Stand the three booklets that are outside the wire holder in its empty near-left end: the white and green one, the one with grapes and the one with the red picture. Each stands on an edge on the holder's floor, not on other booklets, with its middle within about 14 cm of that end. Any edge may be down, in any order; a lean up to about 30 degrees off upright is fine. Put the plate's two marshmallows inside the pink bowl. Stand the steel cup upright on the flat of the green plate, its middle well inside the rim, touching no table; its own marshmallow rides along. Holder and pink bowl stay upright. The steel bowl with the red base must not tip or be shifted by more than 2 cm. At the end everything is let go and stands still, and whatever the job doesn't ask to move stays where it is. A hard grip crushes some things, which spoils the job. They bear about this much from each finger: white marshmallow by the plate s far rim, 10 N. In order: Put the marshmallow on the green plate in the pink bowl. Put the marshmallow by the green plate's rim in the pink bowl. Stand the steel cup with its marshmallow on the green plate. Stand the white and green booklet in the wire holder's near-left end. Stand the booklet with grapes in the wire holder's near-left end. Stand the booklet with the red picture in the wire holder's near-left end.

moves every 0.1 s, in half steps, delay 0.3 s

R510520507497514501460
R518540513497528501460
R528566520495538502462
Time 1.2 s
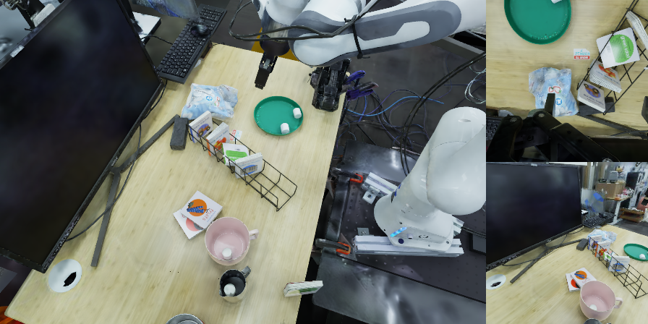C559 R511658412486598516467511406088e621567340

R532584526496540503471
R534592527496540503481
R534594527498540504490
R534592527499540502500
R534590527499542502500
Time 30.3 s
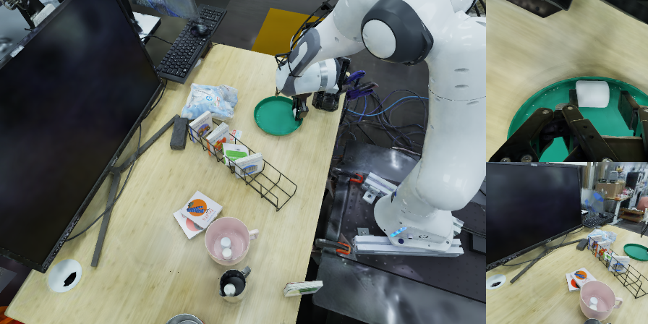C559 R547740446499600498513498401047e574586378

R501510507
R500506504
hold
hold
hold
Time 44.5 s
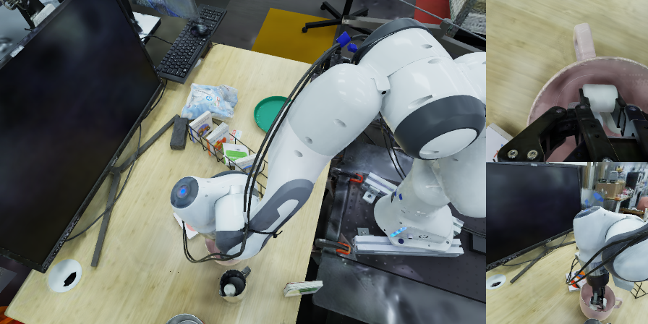C559 R492733322528596500503500400027e559587333

R499498502500500500508
hold
hold
hold
hold
hold
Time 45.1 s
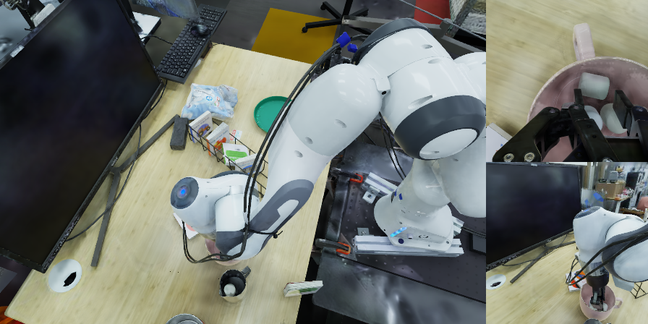C559 R492733322528596501503500400038e559586333

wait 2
R493478501
R487458500
R476416500
R471380502
R478386490499484502500
R489406481497468507500
R506446463494454508500
R521478450494448508500
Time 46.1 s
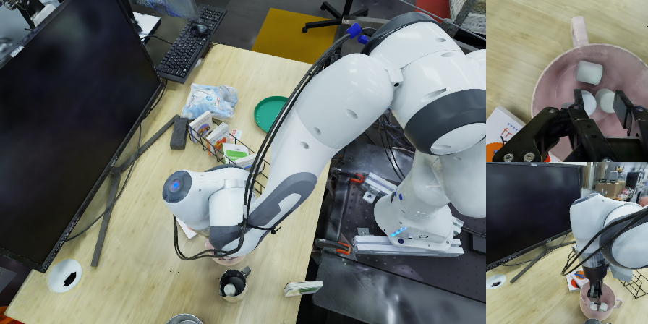C559 R488723321526596501504500400038e562584334

R528498445493444510500
R527506442492442512500
R525504443491442514500
R522500444491442514500
R518494444491442514500
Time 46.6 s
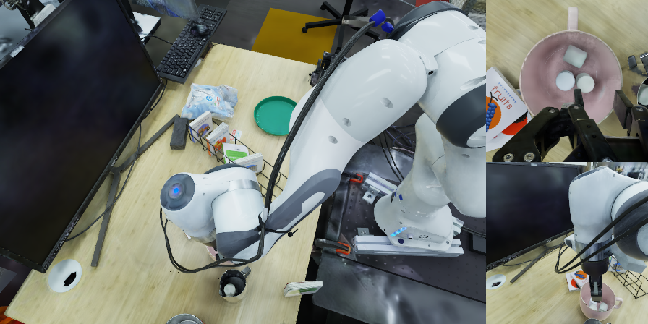C559 R487714314519598504530498405038e569579333

R517490446491442514500
R516488448491444514500
R516490452492448512500
R515492463494456508500
R514496471495462506500
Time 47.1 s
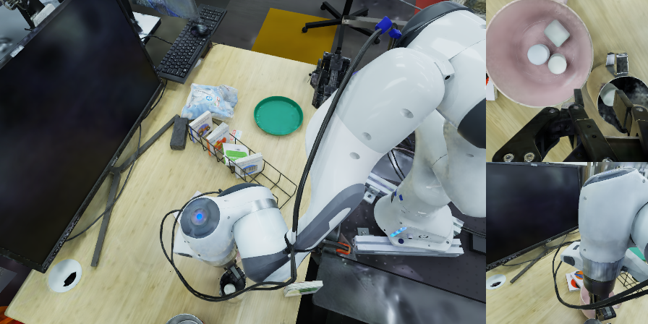C559 R488715302509600504561498420038e572578331

R511498477495468506500
R510500483496474505500
R510504489496478505500
R509508491497480505500
R508512493497480505500
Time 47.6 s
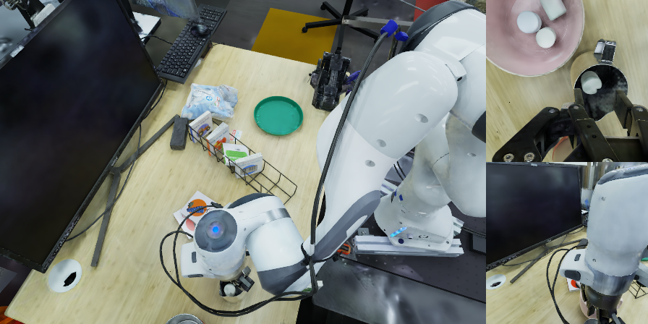C559 R490714295503600502578499437038e574577330

R509514491498482504500
R508512493496486503500
R504508495497490501500
R504506497497492501500
R501504498498494499500
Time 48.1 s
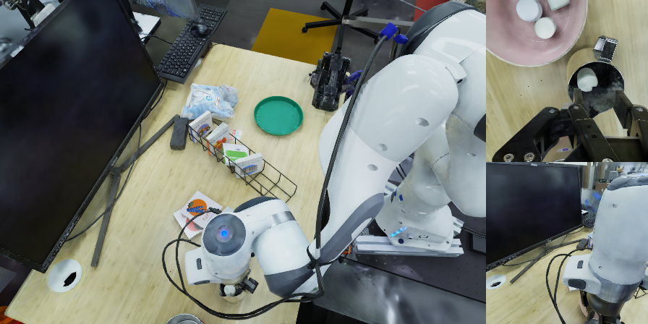C559 R491716293501600501583500445038e574577330

R501504498
R501504498
R501504498
R501504498
R500504500
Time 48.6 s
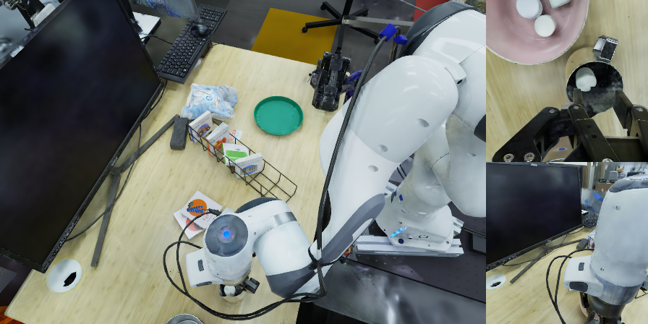C559 R491716293500600501585500447038e574577330

hold
hold
hold
hold
hold
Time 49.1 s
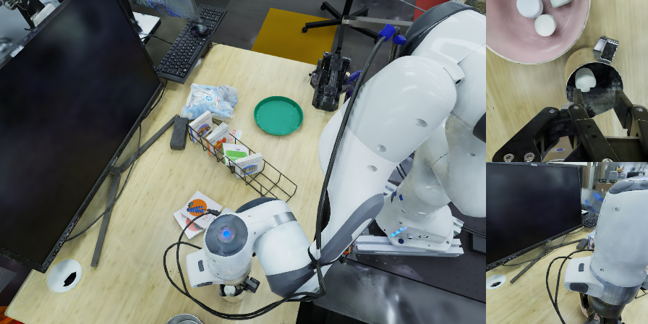C559 R491717293500600500586500449038e574577330

hold
hold
hold
R501512498500500500540
R499528497502500501540
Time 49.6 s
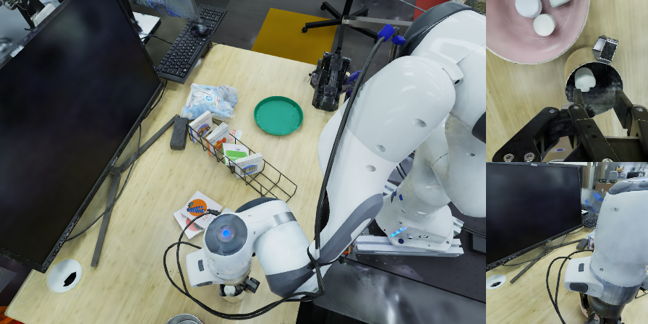C559 R491717293501600500586499448038e574577330

R499544497502500501540
R500552500502500501538
R499550502502500501530
R498544504504500502521
R497536505504500502512
